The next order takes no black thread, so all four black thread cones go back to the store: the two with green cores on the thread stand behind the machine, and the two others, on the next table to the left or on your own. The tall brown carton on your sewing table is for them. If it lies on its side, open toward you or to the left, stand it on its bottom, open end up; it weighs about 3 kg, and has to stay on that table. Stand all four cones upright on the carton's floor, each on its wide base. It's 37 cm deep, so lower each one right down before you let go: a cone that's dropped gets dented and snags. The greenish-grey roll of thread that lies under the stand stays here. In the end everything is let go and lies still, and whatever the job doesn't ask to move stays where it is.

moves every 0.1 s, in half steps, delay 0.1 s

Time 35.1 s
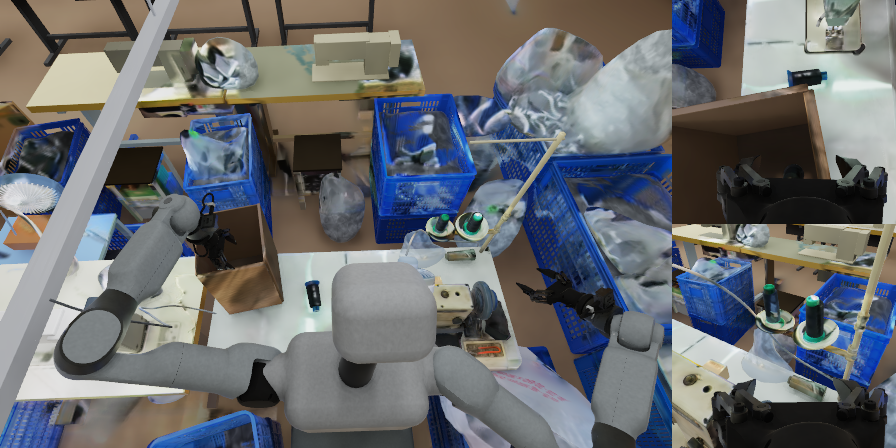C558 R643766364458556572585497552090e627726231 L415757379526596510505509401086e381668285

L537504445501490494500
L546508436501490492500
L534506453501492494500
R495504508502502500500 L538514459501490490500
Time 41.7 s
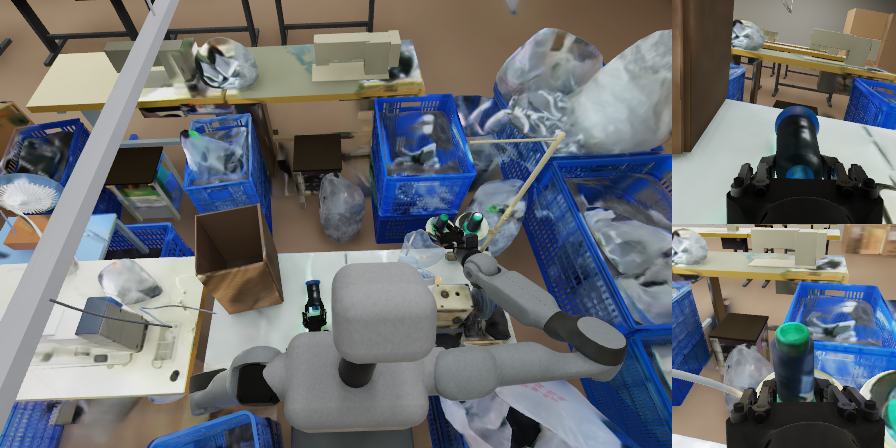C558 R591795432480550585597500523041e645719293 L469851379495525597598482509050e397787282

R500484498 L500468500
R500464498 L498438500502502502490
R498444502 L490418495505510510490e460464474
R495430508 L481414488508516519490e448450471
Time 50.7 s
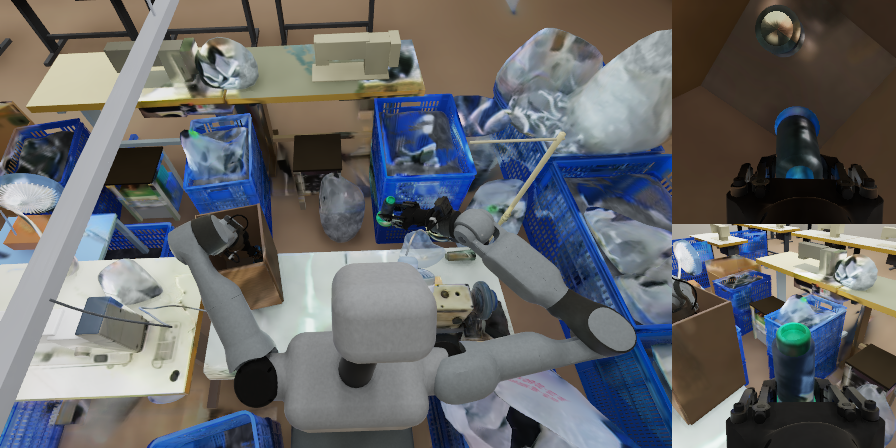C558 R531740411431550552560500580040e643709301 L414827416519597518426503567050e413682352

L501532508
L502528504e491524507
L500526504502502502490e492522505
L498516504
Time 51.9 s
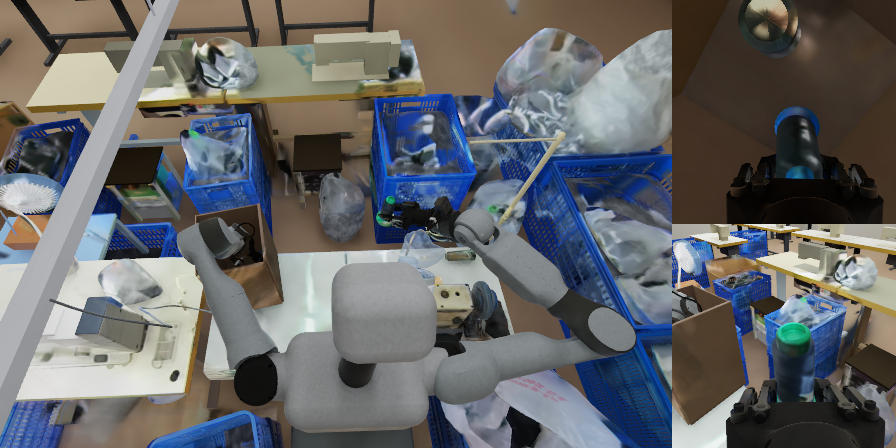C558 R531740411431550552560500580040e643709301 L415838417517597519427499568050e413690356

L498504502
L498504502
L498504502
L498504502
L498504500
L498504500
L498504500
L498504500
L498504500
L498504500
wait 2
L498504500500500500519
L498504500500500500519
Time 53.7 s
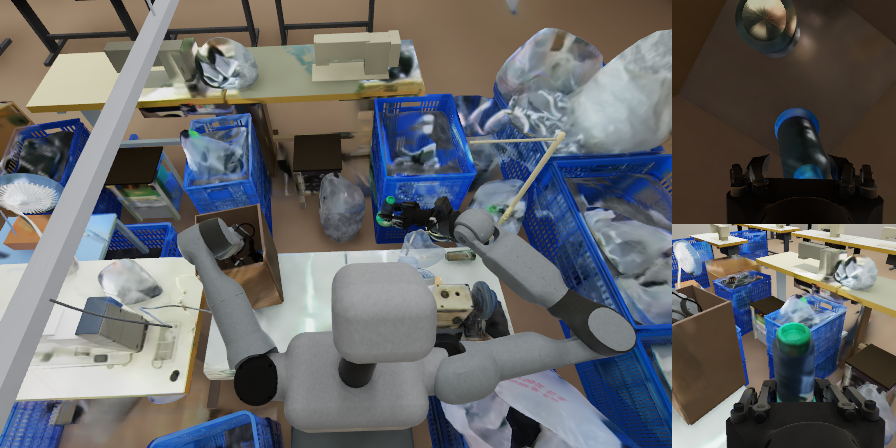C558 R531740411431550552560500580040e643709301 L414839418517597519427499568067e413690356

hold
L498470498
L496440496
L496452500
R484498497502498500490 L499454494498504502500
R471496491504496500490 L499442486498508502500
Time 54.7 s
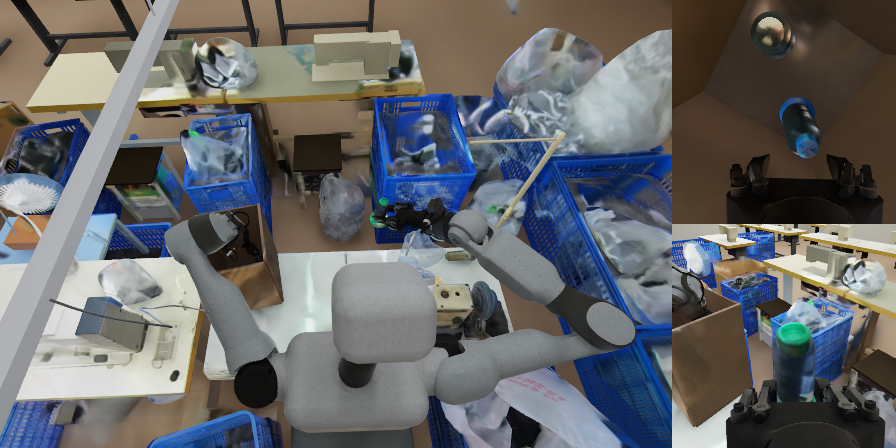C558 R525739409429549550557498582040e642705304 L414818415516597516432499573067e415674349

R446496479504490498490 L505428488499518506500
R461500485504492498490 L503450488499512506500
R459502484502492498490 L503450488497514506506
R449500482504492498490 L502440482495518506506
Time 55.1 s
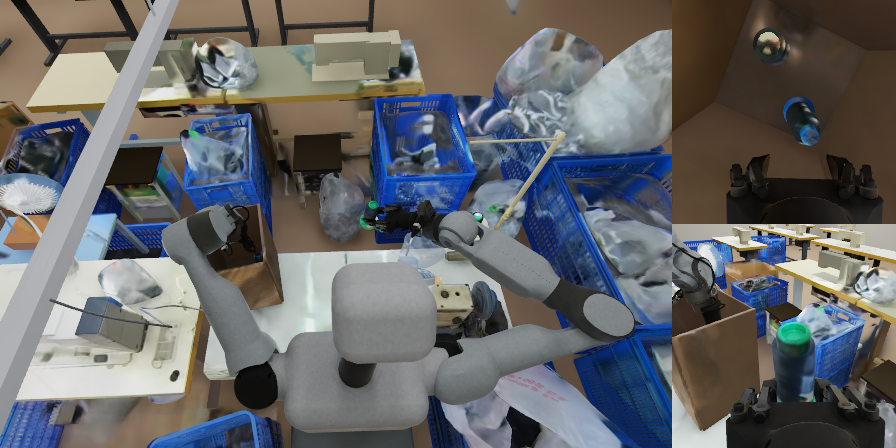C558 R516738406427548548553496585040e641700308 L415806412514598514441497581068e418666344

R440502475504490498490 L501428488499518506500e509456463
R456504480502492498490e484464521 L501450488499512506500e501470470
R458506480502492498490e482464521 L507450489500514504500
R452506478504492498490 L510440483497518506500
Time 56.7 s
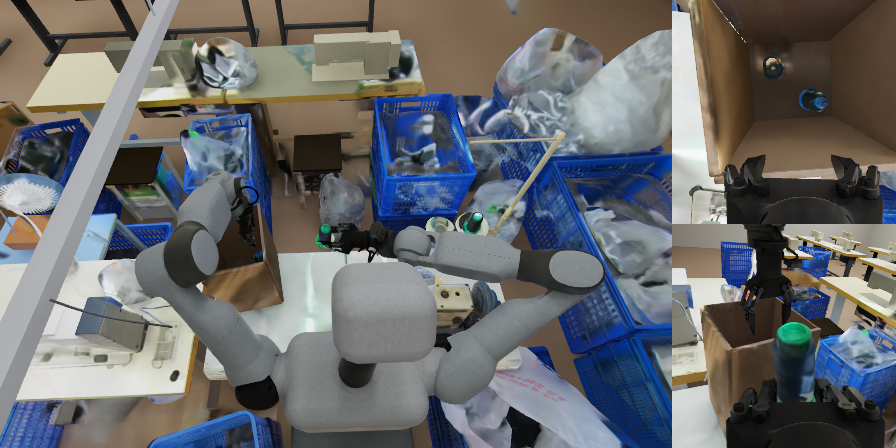C558 R480741389419545537534486593040e625683328 L426761400504600507487493599077e425642316

R453506490502494500490 L546444480505522506500e494484451
R468508495 L533462485504514504500e479494464
R470506497 L539466485502514500500
R466502503 L546462482502518502500
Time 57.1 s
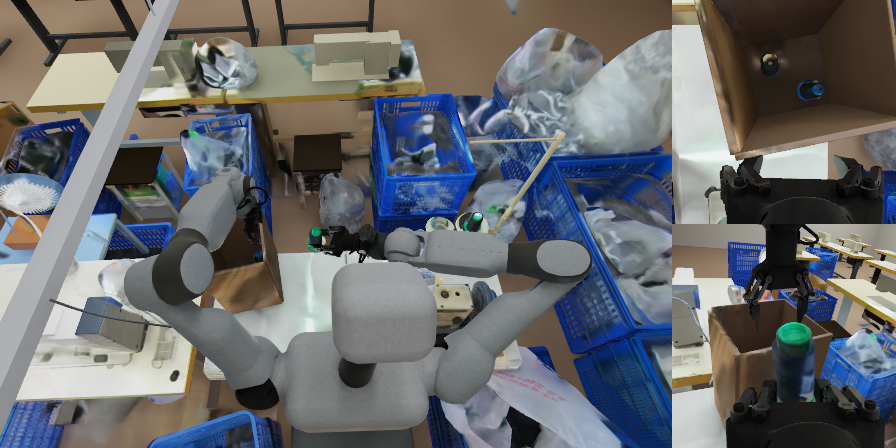C558 R473742388418545535532486594040e619681335 L434751396502600509501491600082e425639307

R458502500502496500490 L554454481506520505500
R468502501e476502528 L537468485504514504500e488496473
R472504504 L538470483504514504506e480502476
R467502507 L550462480504518500506
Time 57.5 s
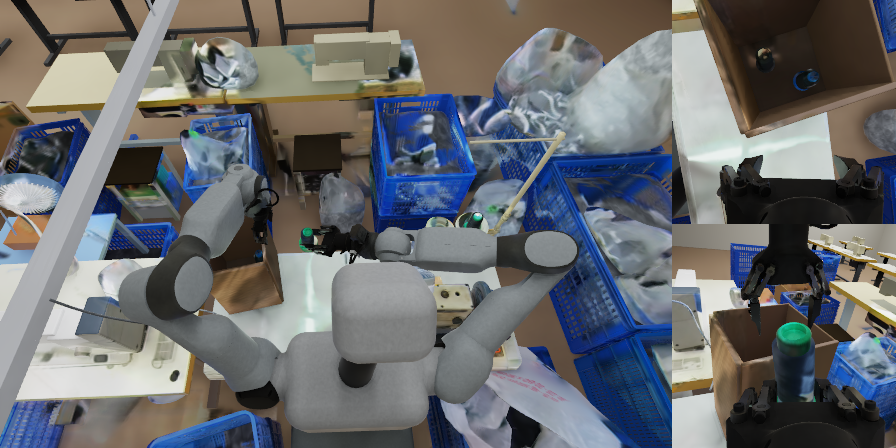C558 R467742388417545534531485594040e614680339 L442744393500599512512488599083e425637302

R463502507 L554458481504520502500
R471502506 L535472487504512502500
R469502507 L531476489502510502500e489502487
R467500509 L529478488502510502500e483504490
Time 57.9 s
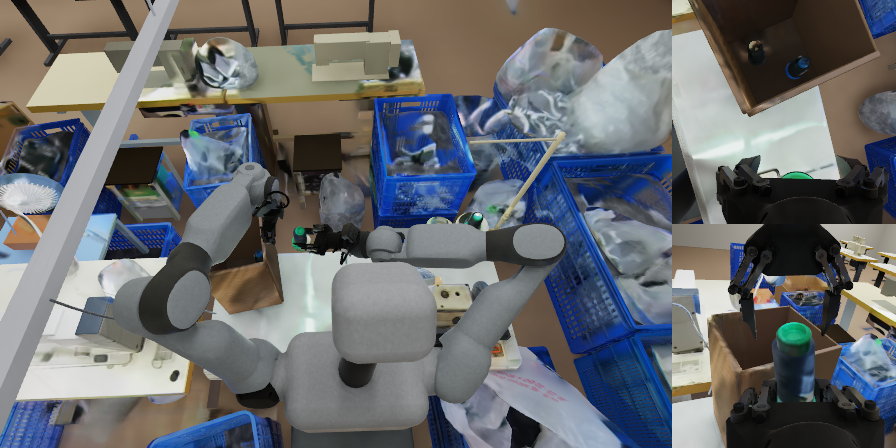C558 R461742389417545534531485594040e609679343 L451737390500599514523486596087e425636297

R467498509 L529478492504510502500
R473500508 L519484492502506502500
R477500506 L508492495
R479500506 L504498498e486506503
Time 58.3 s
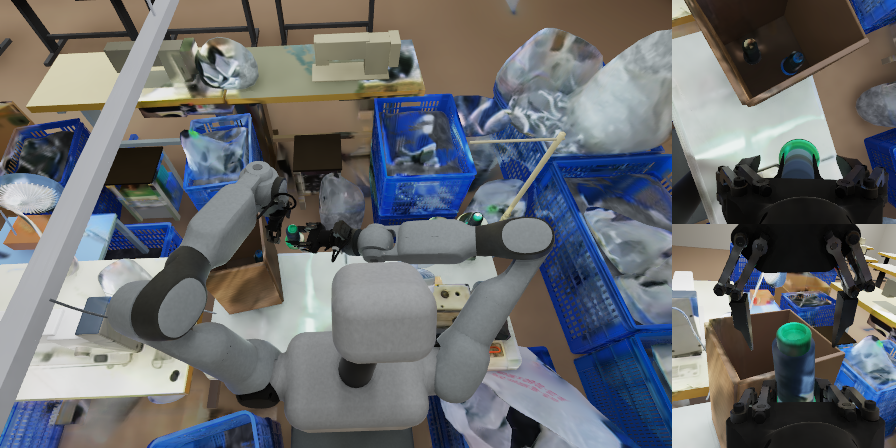C558 R456742391417545534531485594040e604678347 L455733388500599516528485595087e423637295

R482500504 Le482508504
R486500505
R486500505
R485498507
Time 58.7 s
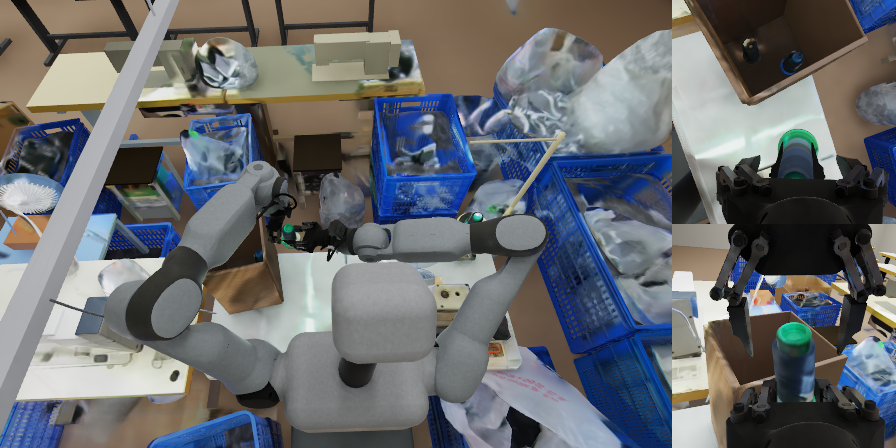C558 R453742391417545534530485594040e601677349 L456733388500599516528485595087e421637295

R488498505
R490500503
R492500503
R496500502
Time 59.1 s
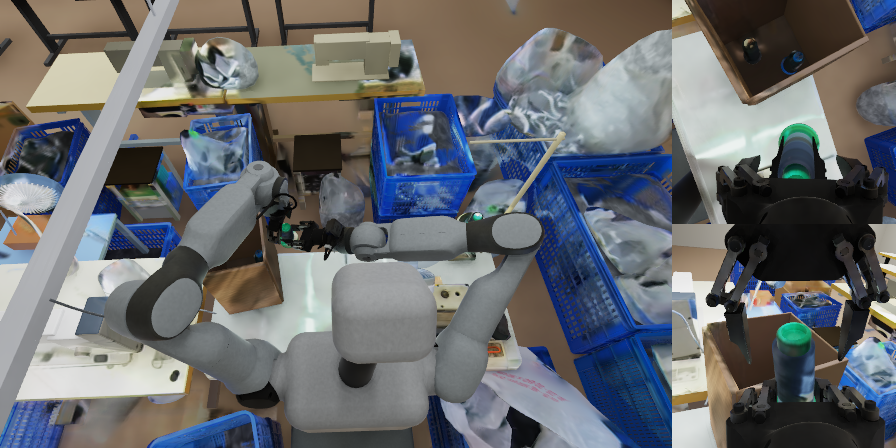C558 R451742392417545534530485594040e600677349 L456733388500599516528485595087e422637296

hold
hold
hold
L500500500500502500460
L500500500500502500460
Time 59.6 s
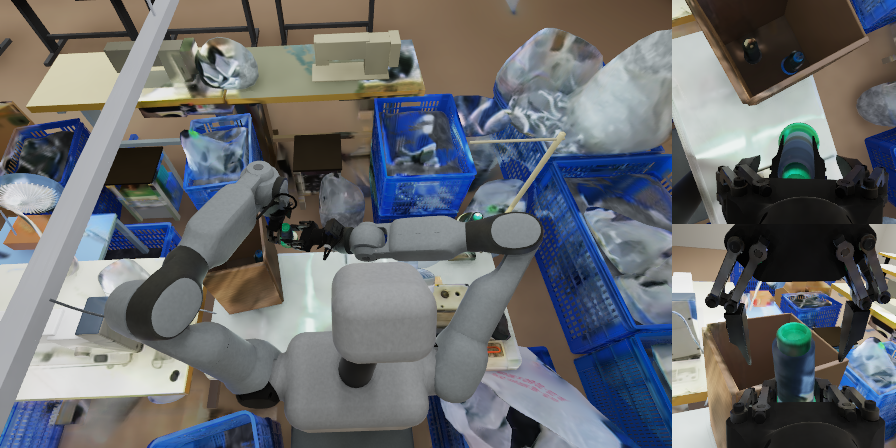C558 R451742392417545534531485594040e599677350 L456733388500599515528485595081e421637296

L500500500500500500460
L500500500500500500460
L500500500500500500460
L500500500500500500461
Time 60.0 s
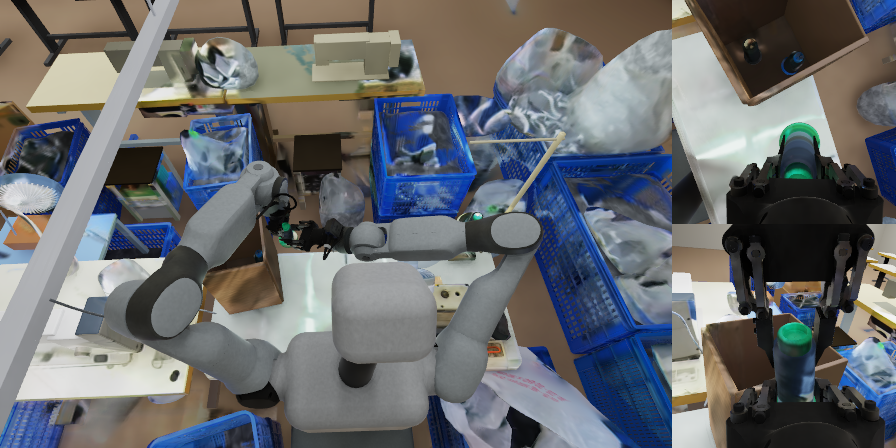C558 R451742392417545534531485594040e599677350 L455733388500599515529485595039e421638296

L500500500500500500462
L500500500500500500462
R498500500500500498521
R498500500500500498521
R500500500500500500519
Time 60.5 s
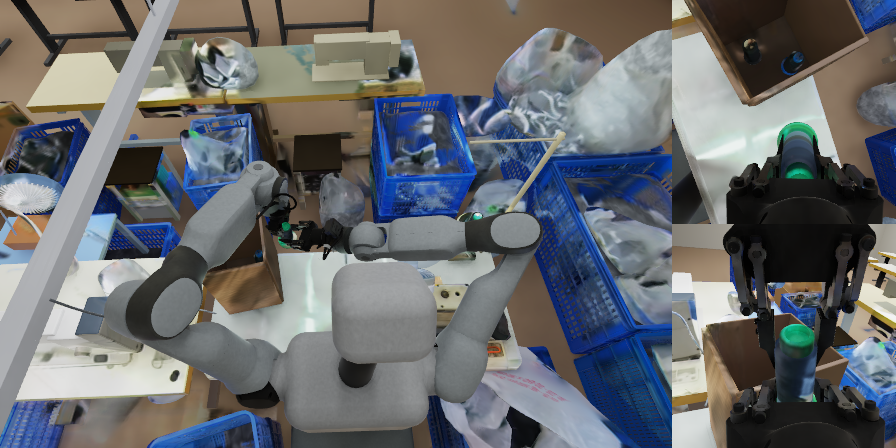C558 R450742392417545534531485594055e599677350 L455733388500599515529485595038e421638296

R504504500500500500506
R504504500
R502504500
hold
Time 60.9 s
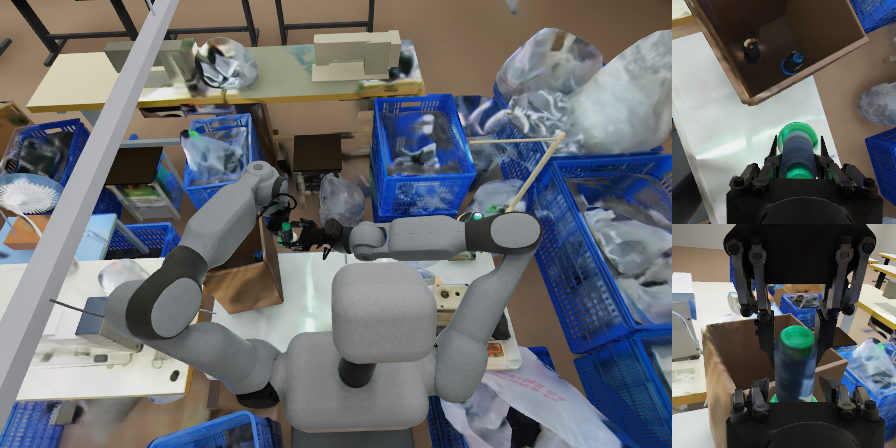C558 R450742392417545534531484594060e600677349 L455733388500599515529485595038e421638296

hold
R529502492500500500510
R558502485500500500510
R575498488500502500517 L484502501
R577496493500502500513 L468504501
R577494495500502500508 L458504500498500500490
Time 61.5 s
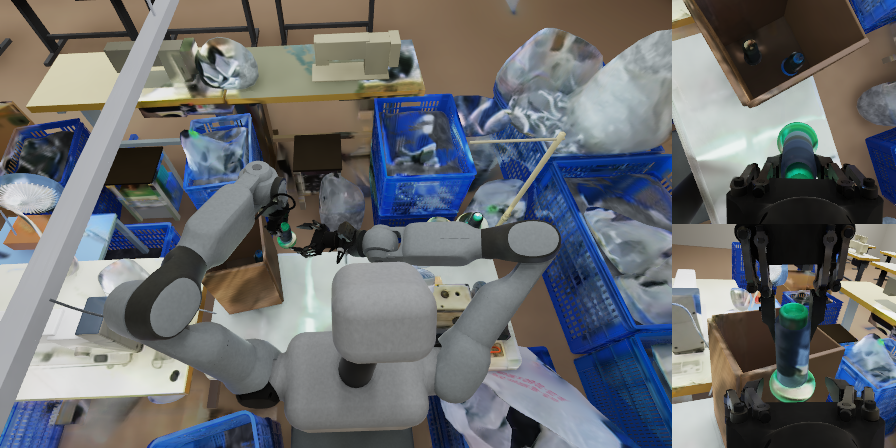C558 R461743389417545533530485594076e609679344 L454734388500599515529485595038e421638296

R550494498 L474502500
R550490504502502502507 L467502505
R562492503502500500507 L451504504498500500490
R578490509500502500505 L442504503
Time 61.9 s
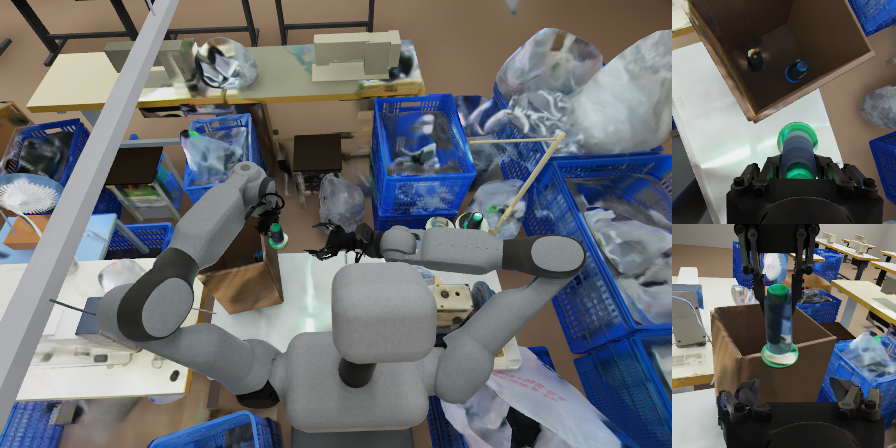C558 R473742388417545533529485594084e620682335 L446735388500599514530487595038e417639295

R551490508e546532458 L463502505498498500490
R551488514e542536459 L461504505e500500502
R561488511 L449510506496500500490e498502504
R575484520 L437512505
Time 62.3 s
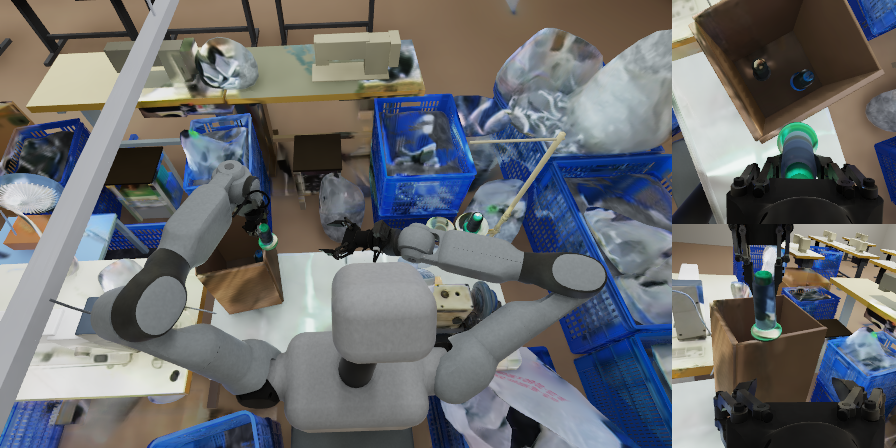C558 R484742388417546533529485595087e629688326 L437736389500599512530489595038e414640295

R550484520 L459506505
R550484522 L463512505498498500490
R562486521 L453522506496498500490
R576482531 L443528505494498499490e492508519
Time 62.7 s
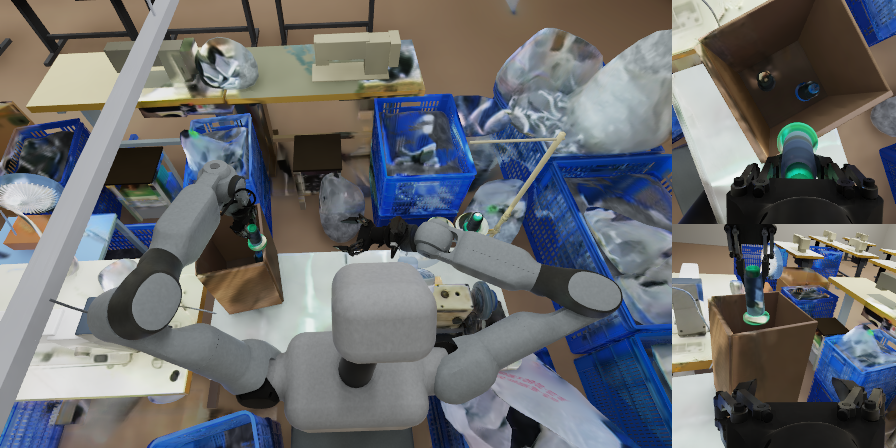C558 R497740391417546532529485595087e636695316 L427739390500600509529491595038e412642297

R550484522 L463516505e505500512
R550486522 L469524507496498500490
R563490519502502502500 L465538509494500497490
R576486529502506502500 L457548508494498497490
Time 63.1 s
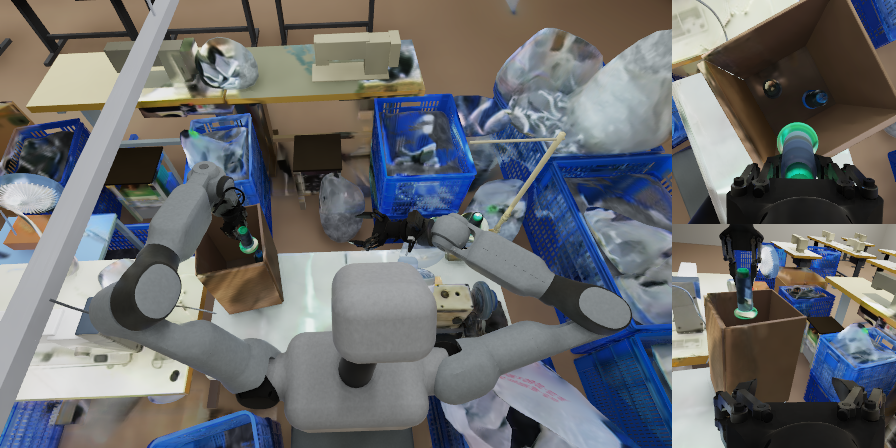C558 R507738394417546533529485595087e640700309 L420744391501600506529494595038e411643300

R550490520 L473528506
R550490520500506502500 L483534507496500498490e504504524
R563498519500506502500 L483548511494500497490e503510536
R576496527502508502500 L477560508492498499490
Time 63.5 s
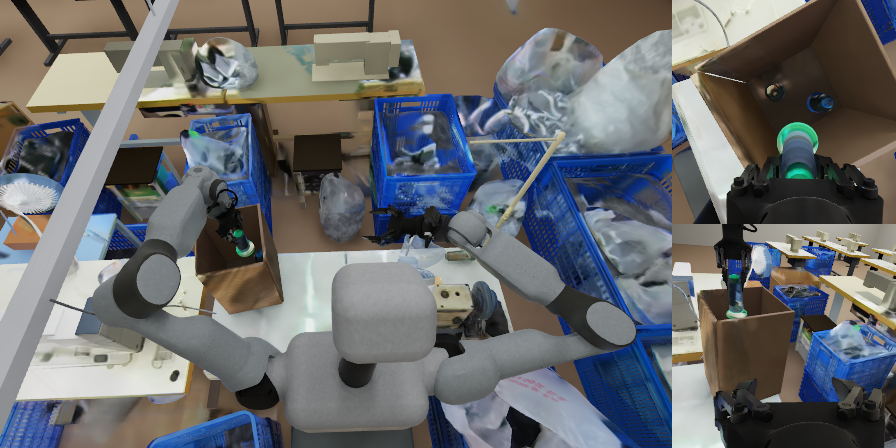C558 R520737398418545535532485594087e643707302 L415754392503600502528497596038e408646306

R551496516500506502500 L485538507
R551498518500508502500 L490538505498500498490
R563506517500510500500 L489550507496500498490
R576506523500514502500 L488562503494500497490
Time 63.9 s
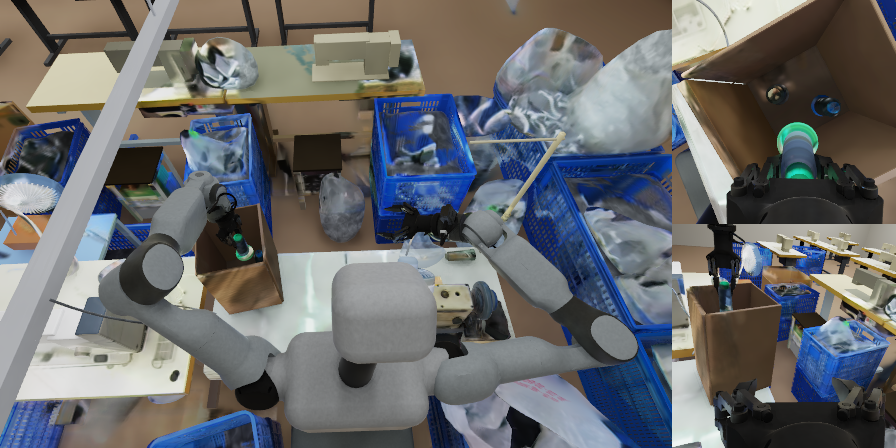C558 R529738400419545538535485592087e645713297 L413761394504600500528499596038e407649312

R551500514500508502500 L492540503
R549506514500510502500 L494540503498498500490
R561514515498512502500 L494552505
R573516516498516504500 L494562499496500500490
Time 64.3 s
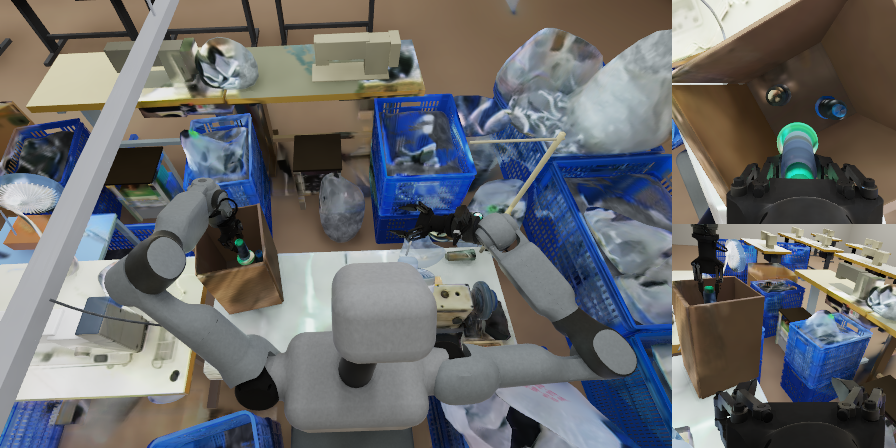C558 R541740403422545543541486590087e645720291 L411771395505600498528501596038e406653317

R551508514500512502500 L496540498
R547510512500512502500 L498540500
R559520513500516502500 L498552504500500498490
R571526514498518502500 L498564496
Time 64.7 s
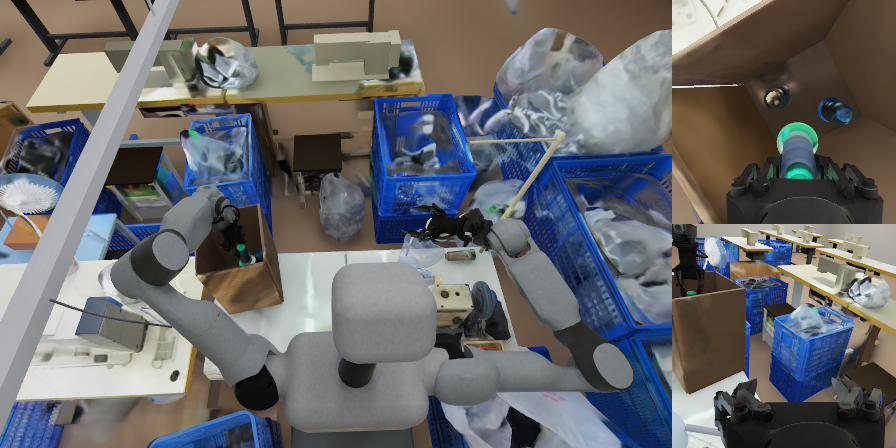C558 R552744405426545549549488586087e645727285 L410781395505600497528502596038e405656322

R547518508498512502500 L498540498
R545518510500514502500 L502540498
R557528511498518502500 L502552500
R565536510496520504500e491522459 L503564492
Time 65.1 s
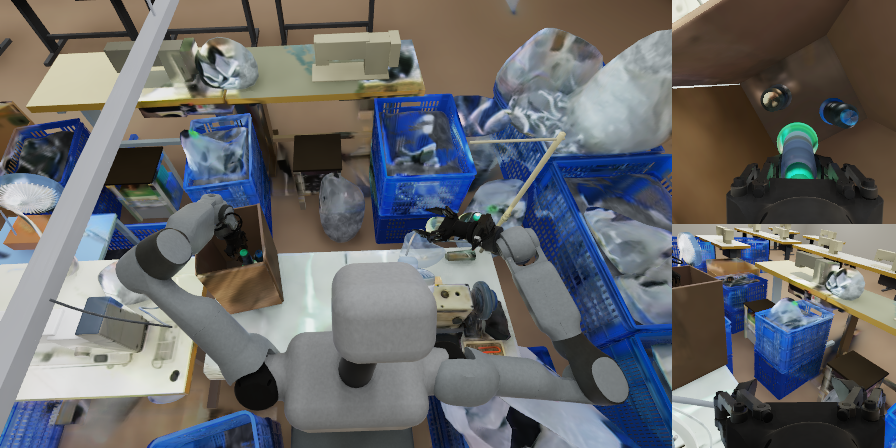C558 R563749407431545556558489581087e644734279 L410791395506600496528502596038e403661327

R545522508498514502500e496506472 L503542494
R546526506498514502500 L504540496
R555532509498518502500 L504552500
R565538510498522502500 L503564494
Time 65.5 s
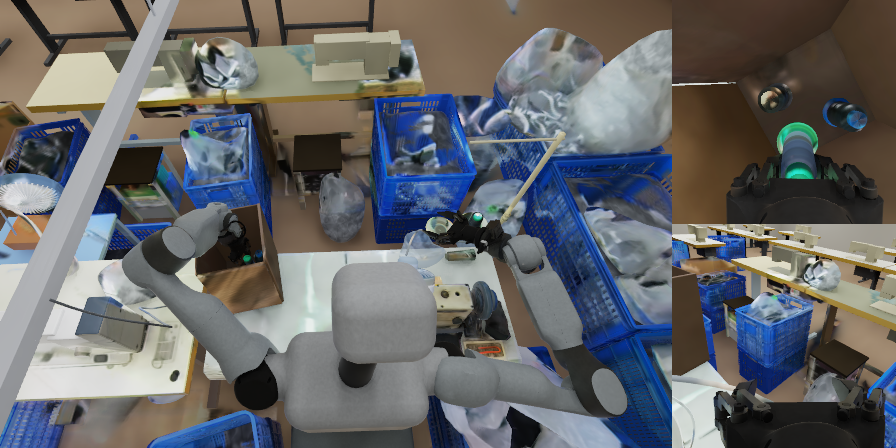C558 R573754409437545563567491574087e643737273 L411801394506600496528502596038e403665332

R544526506498514502500 L500540496
R544528506498514502500e498494478 L502538498
R557534509496520502500e496492474 L502550502
R568542508494522501500 L503564494
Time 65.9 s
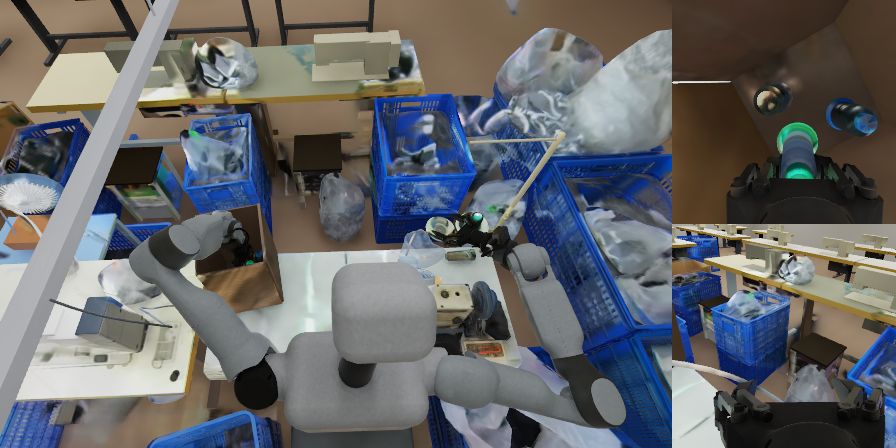C558 R583760411444545570575493565087e642739268 L412811393506600496528502596038e403670336

R546526504498514502500 L500540498e508522525
R546526506498514502500 L502532498e508518521
R557534509498518500500e498492482 L500538502
R565540510496520502500e498488482 L500548496
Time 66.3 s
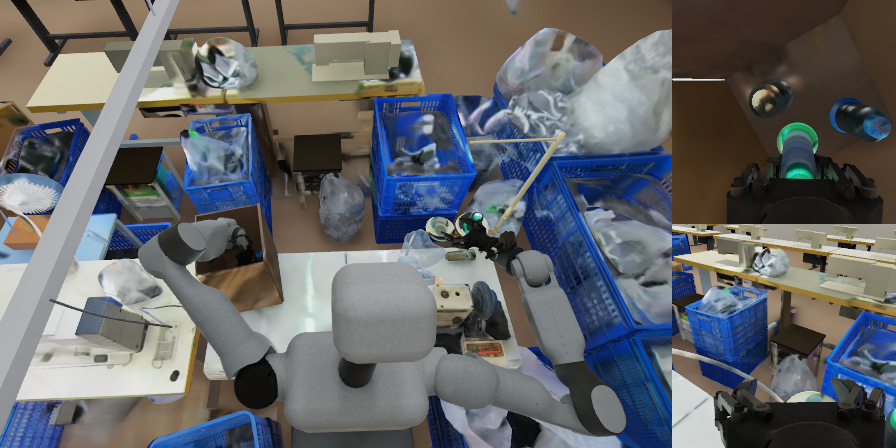C558 R593766412452546575583495556087e641740264 L412820393506600496528502596038e403675341

R544528504496514502500 L500528500
R546526504498514502500 L502522500
R556532507498518502500 L502524504
R568542508496520502500e499488490 L500530498
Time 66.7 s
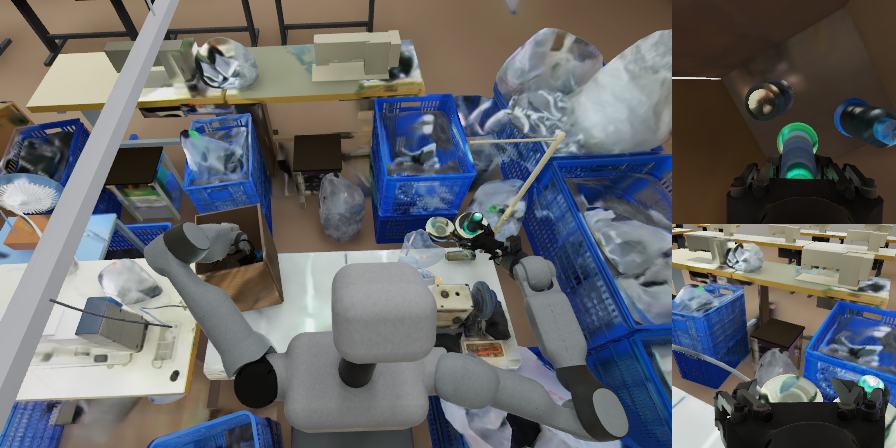C558 R604772414461547579589496546087e640739262 L412827392506600496528502596038e403679344

R542526506498512502500e503482494 L500520502
R542528506496512500500 L500516502
R545526508498516500500 L502514504
R545528508498516500500 L500514500
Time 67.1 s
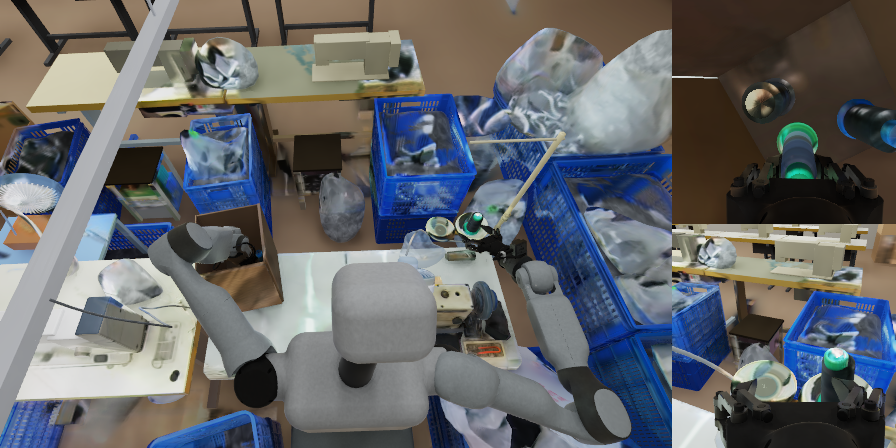C558 R614778415469549582593498536087e640737260 L412831392506600496528502596038e403682346

R536522505498512502500 L500512502
R528512504500508502500 L500508502
R524508504500506500500e504486502 L502508502
R522510504500506500500e504484502 L502510502
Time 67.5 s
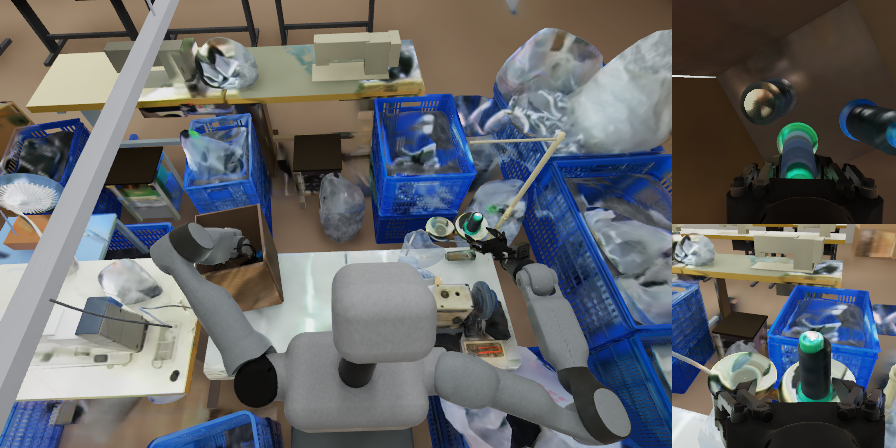C558 R621783416476549584596499528087e640737260 L413833392506600496528502596038e403684347

R518512504498506500500 L500510502
R514508503 L500508502
R512506503 L500506504
R512506503500504500500 L500506502
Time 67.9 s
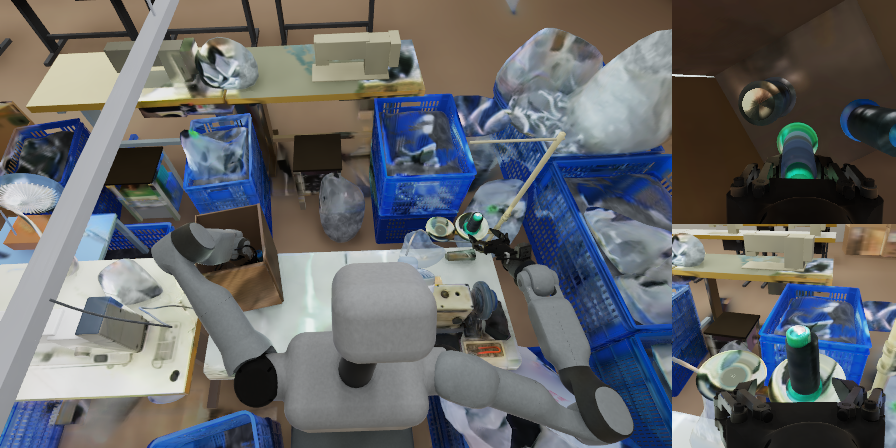C558 R623784416478550584597500526087e640736260 L413835392506600496528503596038e404685348

R510506505 L500506502
R506504503 L502506502
R508502503500502500500 L500504504
R506500505 L500502504
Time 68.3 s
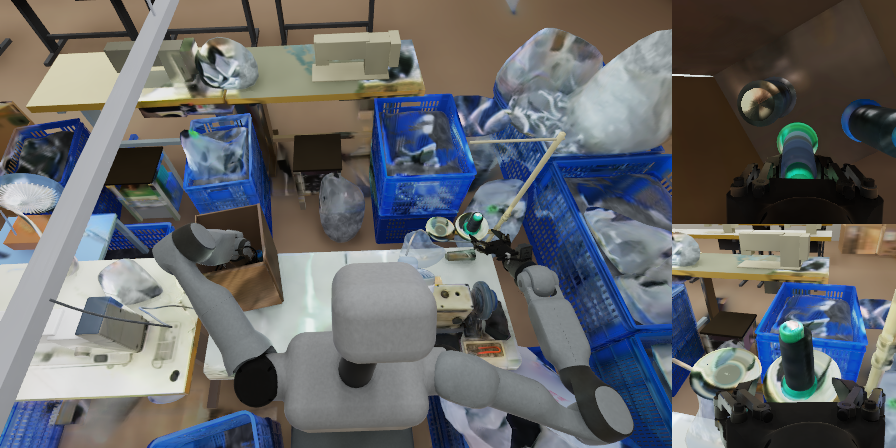C558 R626786416480550584597500523087e641735261 L413836392506600496528503596038e404686348

R502498504e504488504
R502496504e504490504
hold
hold
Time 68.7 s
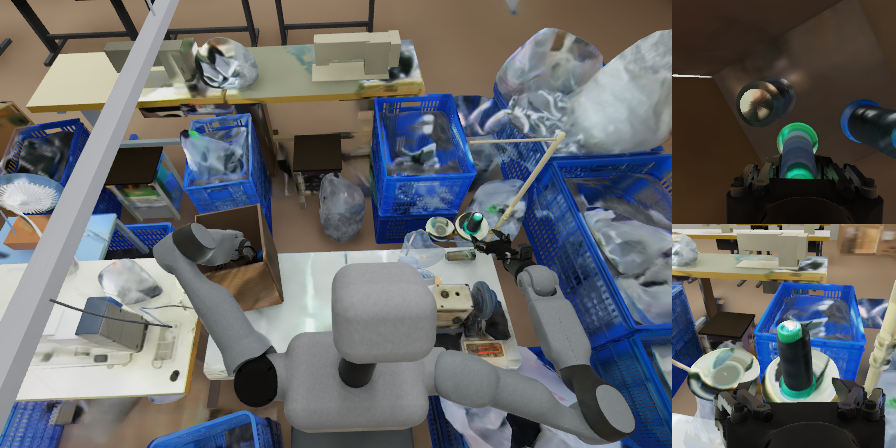C558 R626786417480550584597500523087e641735261 L413836392506600496528502596038e404686348

hold
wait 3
R497510516
R493520532
R488526541
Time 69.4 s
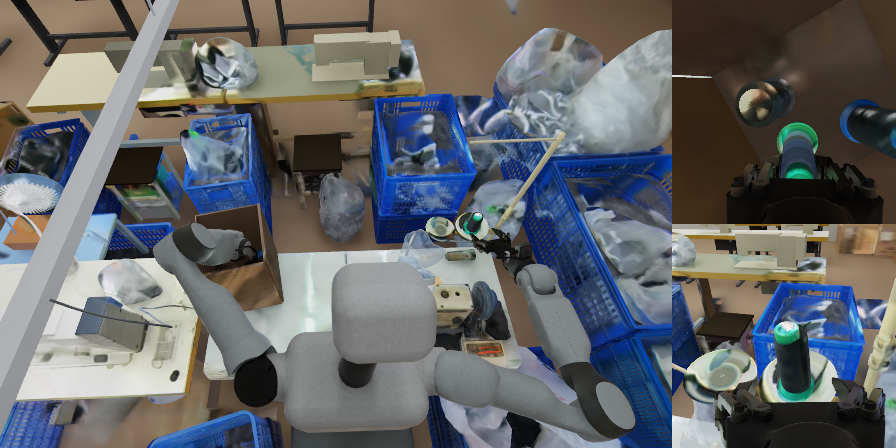C558 R626787419480550584597500523087e642733263 L413836392506600496528502596038e404686348

R488524543
R488526543
R490526543
R490524541
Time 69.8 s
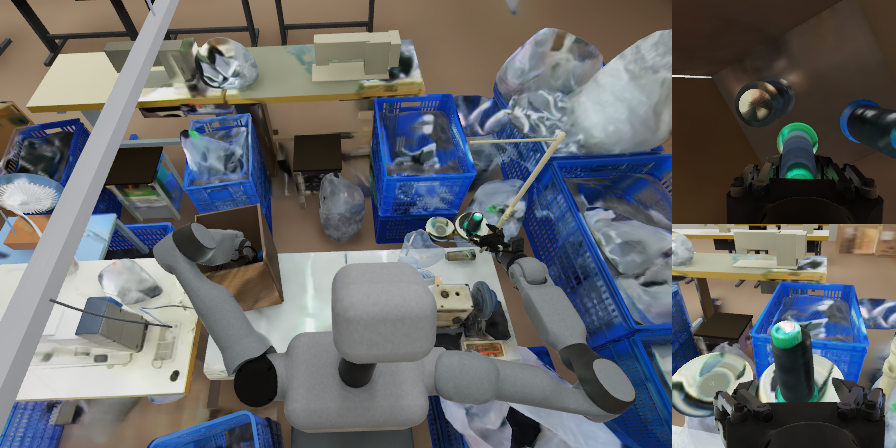C558 R624792427480550585597500523087e644729274 L413836392506600496528502596038e404686348

R491522539
R492514523500500498460 L500500500498500500528
R495508508498500498460 L500500500498500500529
R496504500500500500460 L502500500500500500525
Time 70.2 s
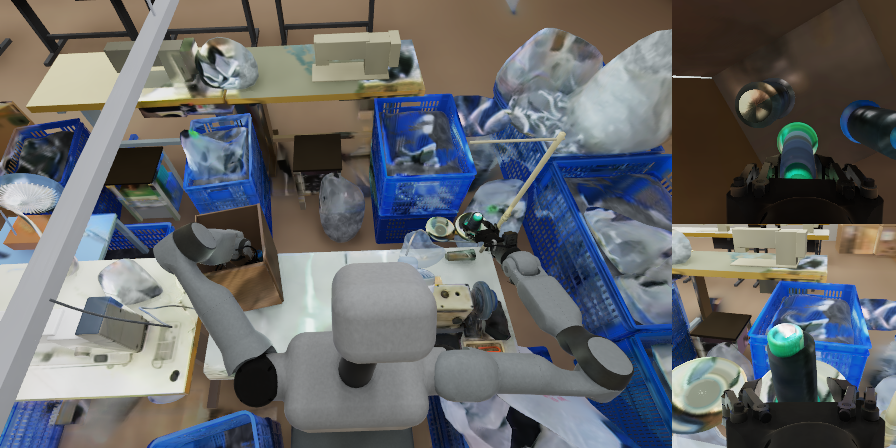C558 R623795433481550585597499522067e645724283 L413836392506600496528503596049e404686348

R498502500500498500460 L500500498500500500508
R498502498500498500460 L500500496
R498502498500500500460
R498502498500500500460
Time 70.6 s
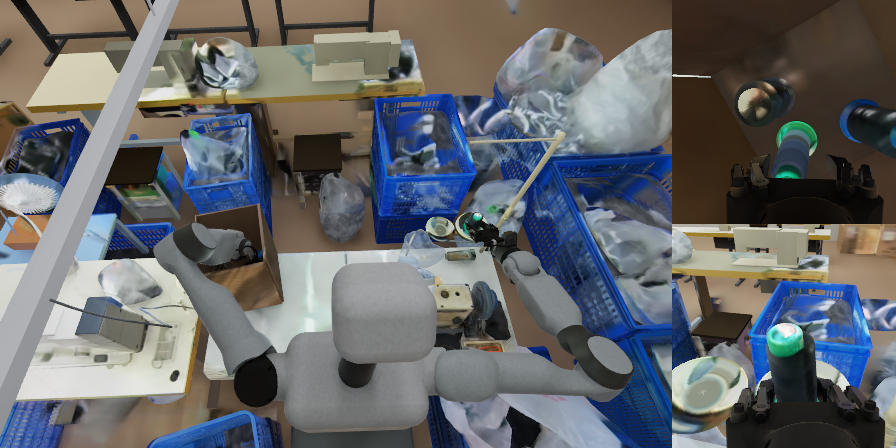C558 R623795434480550585597499523046e645724283 L413836392506600496528503596065e404686348

R498474498 L498478502
R498444498 L496456502
R492414503 L497436506
R485400507506496501490 L498428502
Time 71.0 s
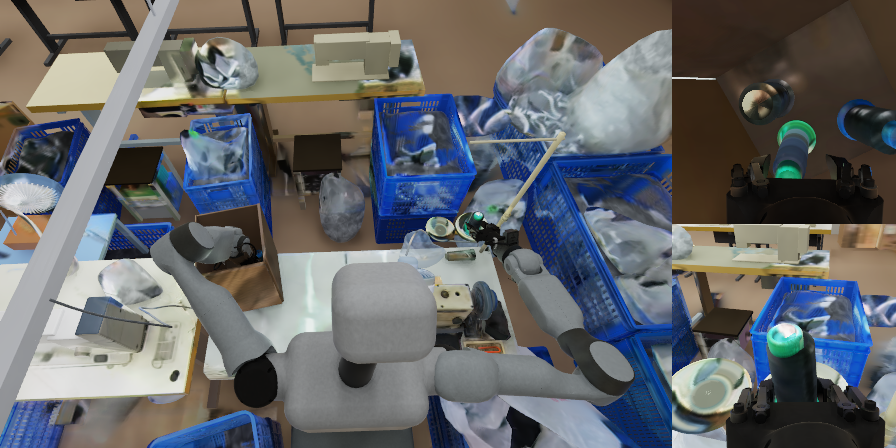C558 R622791432480552583597499523046e645726280 L412830392505600495529503596065e404682346

R452408498506488501490 L498420504
R426418492508484501490 L496416504
R417440489506482499490 L495426506
R429456490506484499490 L498440504
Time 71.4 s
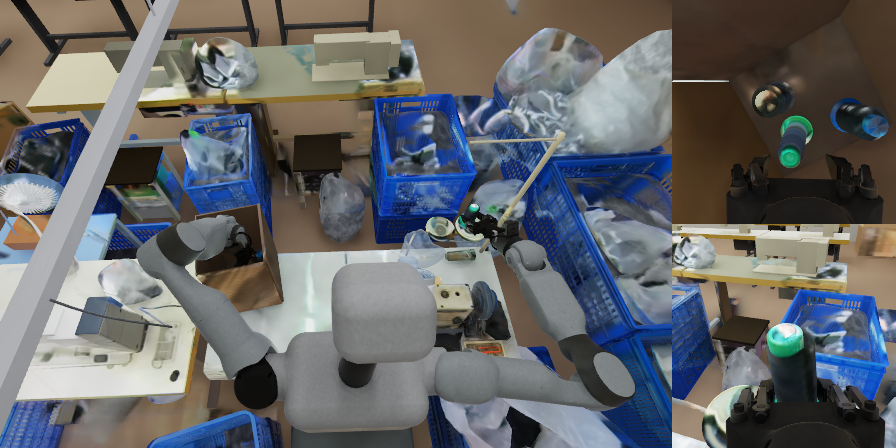C558 R611776431473550582595499532046e645729277 L412814393505600495528503596065e404672339

R432462492506484499490 L498446502
R456474494504490500490 L500464502
R454472494504490500490 L500464504
R440468493504486498490 L498454500
